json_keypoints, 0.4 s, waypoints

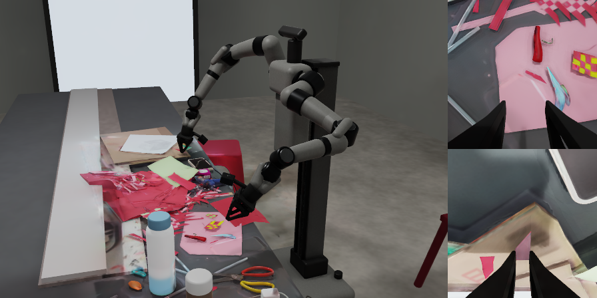R 368 -402 44, 20 -14 -97, 56 83 -1, 12. L 439 457 129, 56 -32 -77, -50 -87 0, 38. Camera 913 1701 841, -32 -88 -34, -94 34 0
{"right": {"points": [343.7, -384.4, 160.0, 358.6, -415.0, 43.8, 376.9, -388.2, 43.6]}, "left": {"points": [372.2, 495.3, 220.6, 424.7, 431.8, 128.7, 453.5, 481.9, 128.6]}}

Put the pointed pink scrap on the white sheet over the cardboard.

{"right": {"points": [346.1, -384.5, 161.3, 362.6, -414.3, 45.2, 379.6, -389.5, 45.2]}, "left": {"points": [372.3, 495.4, 220.6, 424.6, 431.5, 128.7, 453.9, 482.5, 128.7]}}
